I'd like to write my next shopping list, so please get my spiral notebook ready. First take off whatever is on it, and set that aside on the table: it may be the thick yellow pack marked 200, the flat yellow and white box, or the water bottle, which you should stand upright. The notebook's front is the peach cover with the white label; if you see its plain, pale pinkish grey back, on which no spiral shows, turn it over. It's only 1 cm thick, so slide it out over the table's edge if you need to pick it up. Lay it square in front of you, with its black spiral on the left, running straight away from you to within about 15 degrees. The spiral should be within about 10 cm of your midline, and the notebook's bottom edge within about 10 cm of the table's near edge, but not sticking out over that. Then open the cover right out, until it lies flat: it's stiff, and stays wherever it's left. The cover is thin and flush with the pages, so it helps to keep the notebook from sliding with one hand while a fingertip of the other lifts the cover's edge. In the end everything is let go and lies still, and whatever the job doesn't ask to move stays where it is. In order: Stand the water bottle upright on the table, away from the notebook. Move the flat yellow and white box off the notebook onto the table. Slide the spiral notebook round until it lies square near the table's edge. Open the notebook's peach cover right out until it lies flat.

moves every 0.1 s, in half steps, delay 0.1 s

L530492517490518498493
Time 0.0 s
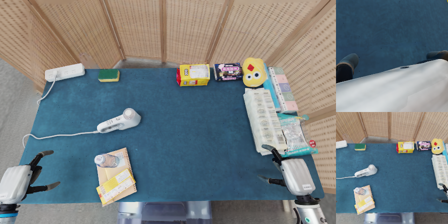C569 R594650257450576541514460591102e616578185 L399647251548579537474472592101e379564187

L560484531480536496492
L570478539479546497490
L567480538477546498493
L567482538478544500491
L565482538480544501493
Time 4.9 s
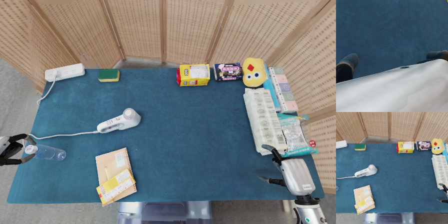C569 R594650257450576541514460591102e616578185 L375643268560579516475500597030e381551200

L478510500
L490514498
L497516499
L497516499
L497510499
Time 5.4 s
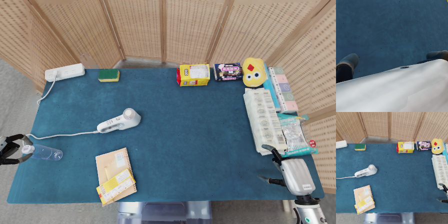C569 R594650257450576541514460591102e616578185 L373646268559579516473500596030e381554200

L497504499
L497502499
L497502499
L497502499
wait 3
L499502498499500498540
L499502498499500498540
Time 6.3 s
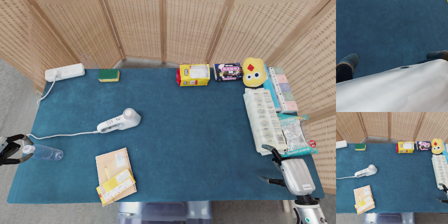C569 R594650257450576541514460591102e616578185 L373646268559579517472500596047e381555200

L499500498500500500529
L500498500500500500511
L500498500500500500507
L501498502500500500505
hold
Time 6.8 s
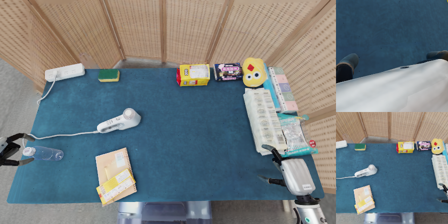C569 R594650257450576541514460591102e616578185 L372647268559579517472500596063e381553200

hold
L497472499
L494446496
L536458483503498505510
L584484471503498510510
L614510456501494502514
L608524452502492504512
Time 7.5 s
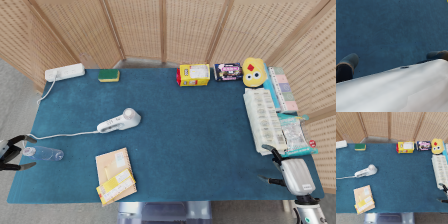C569 R594650257450576541514460591102e616578185 L388642261552583518472497596074e381549197

L606542444498490501514
L606552444497492499511
L604556443499492498514
L604558443498492496511
L607558446498492496510
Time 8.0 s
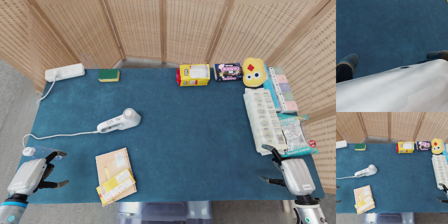C569 R594650257450576541514460591102e616578185 L411654248547586519468496595090e380564192

L611554449497494499508
L613554450495492498506
L612556452496490500500
L611562453494490501500
L608564452492490502500
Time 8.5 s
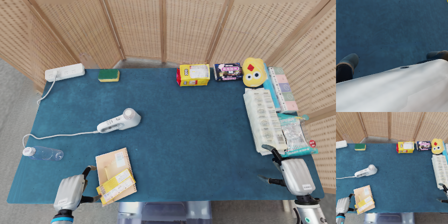C569 R594650257450576541514460591102e616578185 L436669235541589518464498593094e387596183

L567538472496494500500
L528510493
hold
hold
hold
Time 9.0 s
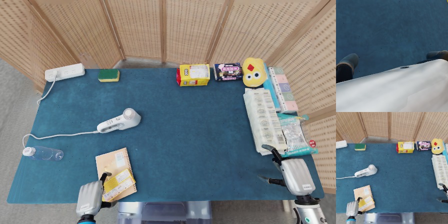C569 R594650257450576541514460591102e616578185 L445674232541590517461500592094e397610179

L500514500
L499526498
L499534498
L499534498
L502520499498500501463
L502506499500500500463
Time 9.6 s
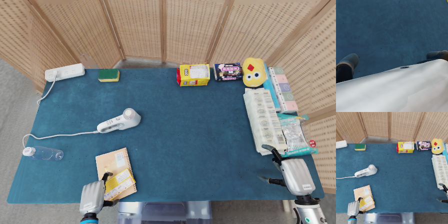C569 R594650257450576541514460591102e616578185 L444680232540590517461500592081e398611179

L503500501500500500485
hold
hold
hold
L502476499499500498506
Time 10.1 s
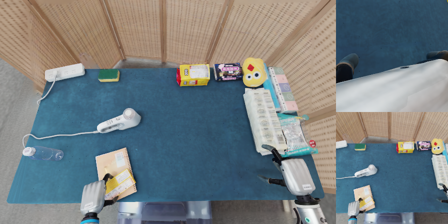C569 R594650257450576541514460591102e616578185 L445680232540590517461500592070e398611179

L502452499
L496464502
L496488502
hold
hold
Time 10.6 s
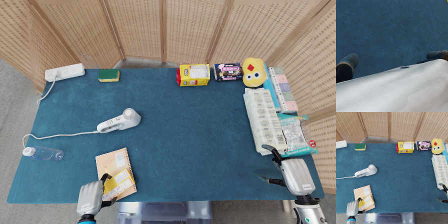C569 R594650257450576541514460591102e616578185 L444674232542589517462501592070e393604181

hold
L455504504501508502500
L411506510501518502500
L384508512501524506500
L384508514501524506500
L384508512499524507500
L385508511499526507500
